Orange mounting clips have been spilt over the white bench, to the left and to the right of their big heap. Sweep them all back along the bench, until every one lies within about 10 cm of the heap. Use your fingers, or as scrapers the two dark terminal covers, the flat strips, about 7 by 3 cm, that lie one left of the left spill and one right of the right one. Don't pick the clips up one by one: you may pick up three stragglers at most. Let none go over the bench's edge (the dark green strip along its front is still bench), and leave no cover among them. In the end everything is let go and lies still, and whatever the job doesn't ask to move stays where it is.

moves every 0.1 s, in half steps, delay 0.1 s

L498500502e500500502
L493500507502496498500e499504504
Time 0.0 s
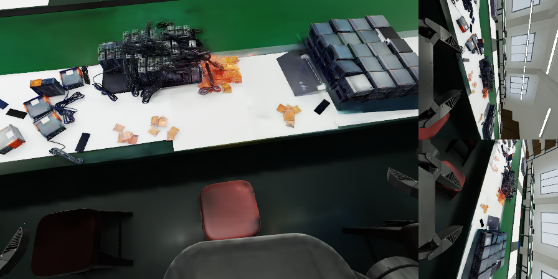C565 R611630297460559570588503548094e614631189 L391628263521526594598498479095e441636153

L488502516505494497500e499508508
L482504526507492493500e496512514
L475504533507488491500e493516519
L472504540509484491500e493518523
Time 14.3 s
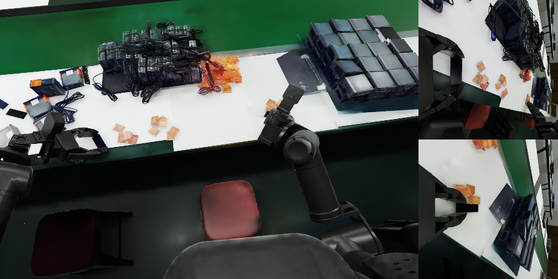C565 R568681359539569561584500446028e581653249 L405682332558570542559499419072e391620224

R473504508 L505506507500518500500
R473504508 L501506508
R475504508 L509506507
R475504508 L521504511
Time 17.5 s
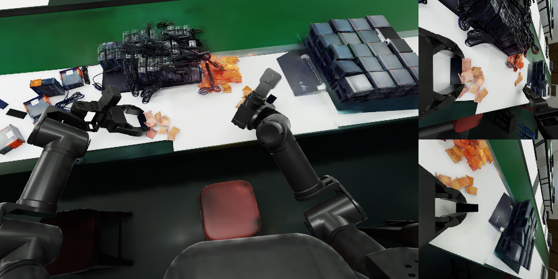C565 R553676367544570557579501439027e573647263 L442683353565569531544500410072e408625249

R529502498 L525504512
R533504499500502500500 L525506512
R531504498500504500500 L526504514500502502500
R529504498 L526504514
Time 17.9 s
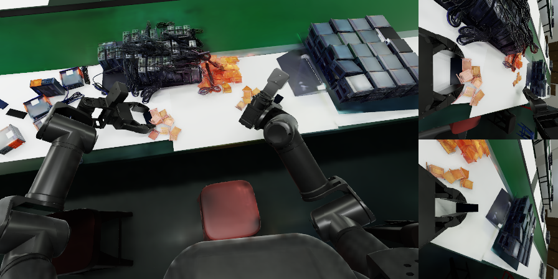C565 R559676367545569557578500438027e578646263 L447683356565569530543499410072e411625252

R531504498 L525504512
R530504500498502500500 L523506511
R528502500 L523506511
R531504498500502500500 L525504512498502500500
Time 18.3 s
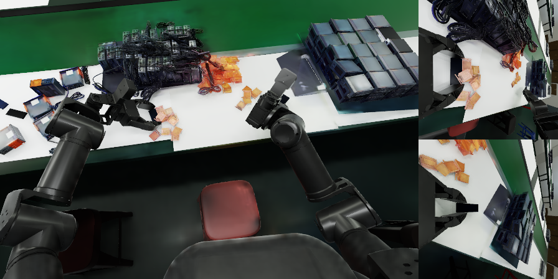C565 R564676367546569556577500437027e580646262 L451683358565570530542500409072e414624255

R533504499 L525506512
R531504498500502502500 L527506512
R531502498500504502500 L527504512500502500500
R531502498 L525504512
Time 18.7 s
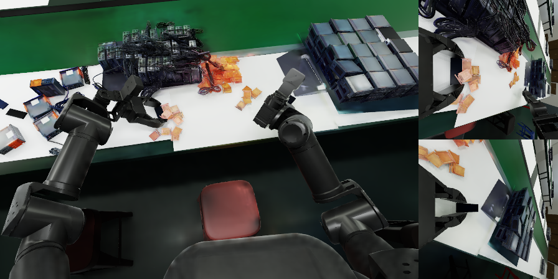C565 R570676367546569555576500435027e584646261 L456683361566569529541499409072e418624258

R531504498 L524506514
R530504500500502500500 L522506513
R528504500e501504492 L523504511
R529504498e499504492 L523504511
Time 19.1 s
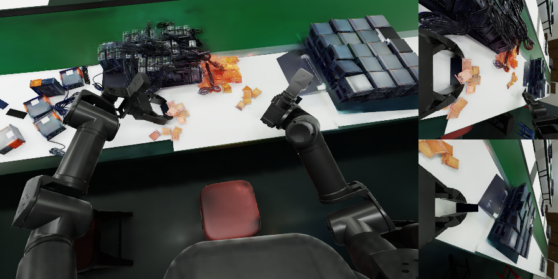C565 R577676367547569555575500434027e587646260 L462683364566569529541499409072e423623262

R531504496498504500500 L525506512
R531502498 L525506512500498502500
R532502501 L525504512500496502500
R533504499 L525504512498494500500
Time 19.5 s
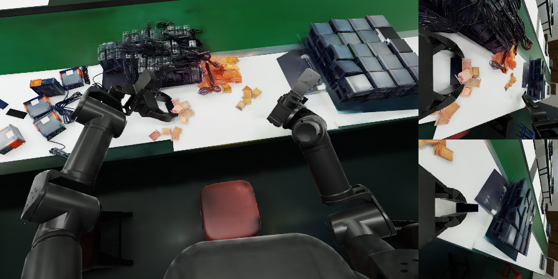C565 R582676367548569553574500433027e588647259 L467683367565569530542500409072e426622264

R531506498500502500500 L527506512498494500500
R531504498e499504492 L527506512500494500500
R531504498500504502500e497506492 L525504512500494502500
R529504498 L525506510498494502500
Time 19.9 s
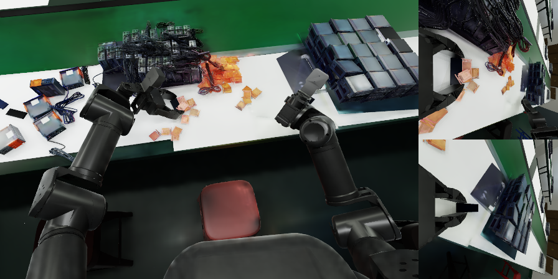C565 R588677367549569553573500432027e590646258 L472683371564569533546500411072e430622266

R528504500 L527506510498494500500
R533504499 L527504510498494500500
R533504497498502500500 L525504512498494500500
R531506496500504500500e497504493 L525504512500494500500
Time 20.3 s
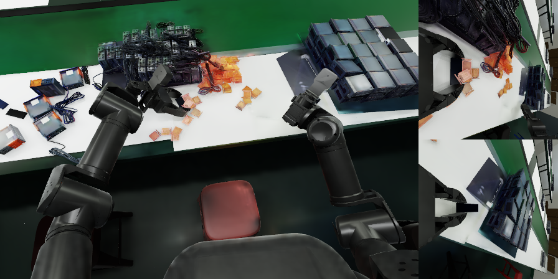C565 R594677367549569552572500431027e591646257 L477683373562570536550499413072e433622267

R529498498e495504495 L523506511500494500500
R525492497 L525506512498494500500
R524486499 L525506512498494500500
R522486499 L521504509500494502500e511488510
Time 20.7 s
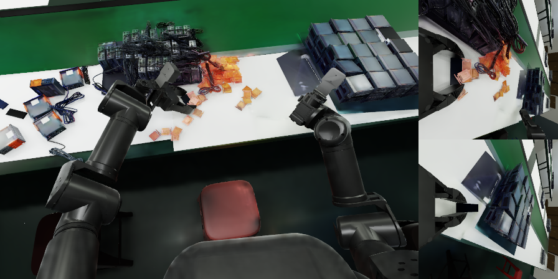C565 R599676366550569552572500430027e592646256 L482683376561569539554500416072e437621269

R520488499 L517504509498494502500e507488509
R518490499 L513506506
R516490498e492502501 L513506508500496500500
R512492500e486504502 L509504505
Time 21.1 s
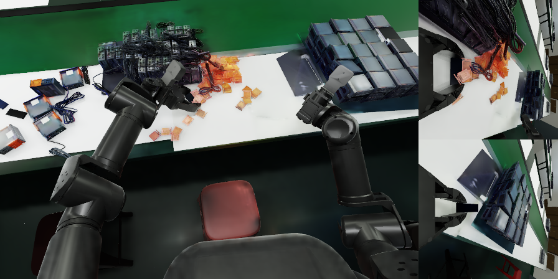C565 R603673366550569552572500430027e594646256 L486683379559570541557500418072e440619271

R504498501 L503500496
L495496493
L495498495
L494498497
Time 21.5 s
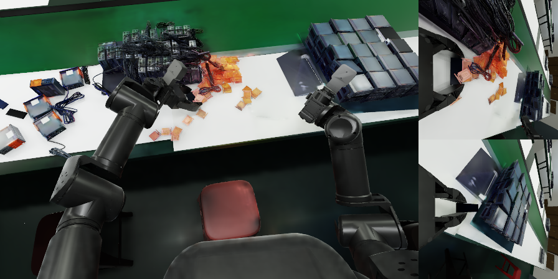C565 R604673366550569552571500430027e592646256 L486682379559570541557500418072e439619270

L497496495e486492500
L497494495e482490499
Re488504502 L492494497
Re486504502 L496492497
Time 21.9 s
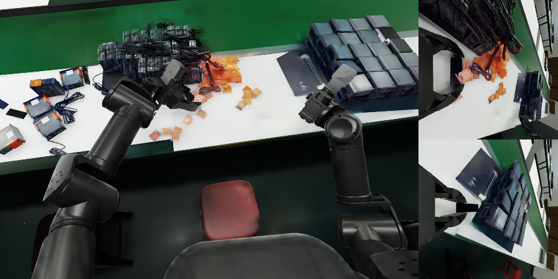C565 R604673366550569552571500430027e592646256 L485681378559569541558499418072e437619270

L496494499
L496496499
L498494498
L498494498
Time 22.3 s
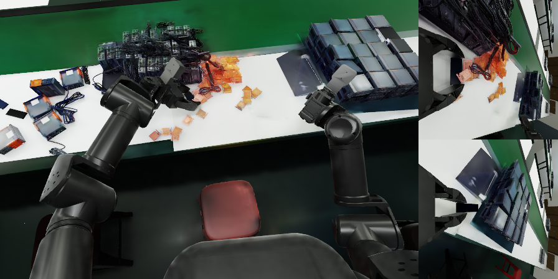C565 R604673366550570552571501430027e591647256 L485680378559570541558499418072e435618270

L498496500
L496496499
L496496499
L496494499
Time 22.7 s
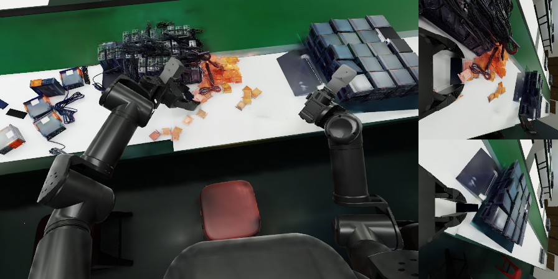C565 R604673366550570552571500430027e591647256 L485679377559570541558499418072e434618270

L496494497
L496494497
Re488502502 L498494498e490488503
Re488504502 L498496500e492488503
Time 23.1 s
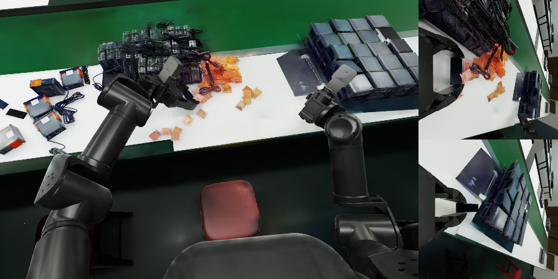C565 R604673366550569552571500430027e590647256 L484678377559569541558499418072e433618269

L494498501
hold
hold
hold
